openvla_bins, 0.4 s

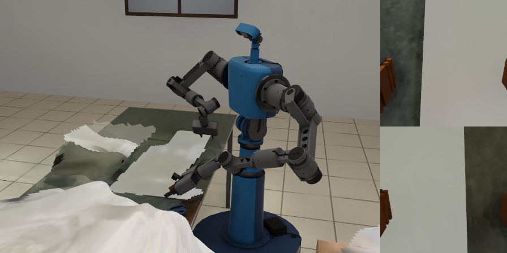R 95 54 2426, 12 44 89, 98 11 -18, 57. L -86 273 1816, -77 51 40, 25 -34 91, 56. Camera 904, 0 -94 -34

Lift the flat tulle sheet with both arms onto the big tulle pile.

128 129 129 129 128 129 208 128 130 129 128 128 128 207
